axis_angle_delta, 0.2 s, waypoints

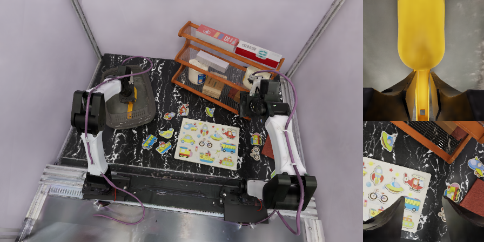R 320 -289 213, 63 11 -77, 15 -99 -2, 53. L 450 279 32, 40 6 -92, 14 -99 -1, 21. Camera -165 -34 975, 48 3 -88, 6 -100 1

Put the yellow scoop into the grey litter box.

right position: 0.1 0.0 0.1; rotation: 0.16 0.43 0.89 0.6; gripper: 5.2
left position: 0.1 0.8 0.2; rotation: -0.17 0.30 0.94 2.2; gripper: 0.0
